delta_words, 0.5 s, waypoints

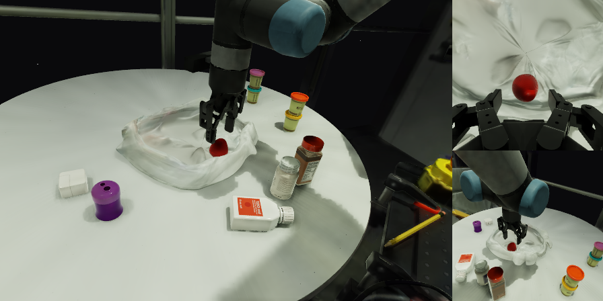R 24 309 519, -1 100 0, 59 0 81, 62. Camera 383, 7 57 82, 99 -12 0

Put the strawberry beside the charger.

R down 38 tipaway 0 open 1
